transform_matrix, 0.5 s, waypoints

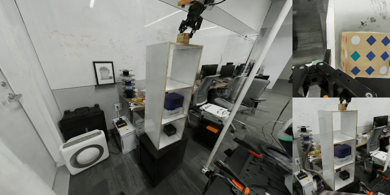R 646 -62 332, 13 23 -96, 99 -9 11, 88. Camera 170 517 215, 78 -49 -40, -52 -85 3
matrix: 0.064 0.989 0.133 0.646 0.968 -0.094 0.234 -0.062 0.244 0.113 -0.963 0.332; gripper: 0.088

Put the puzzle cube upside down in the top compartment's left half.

matrix: 0.043 0.998 0.054 0.652 0.626 -0.069 0.777 -0.064 0.779 0.000 -0.628 0.330
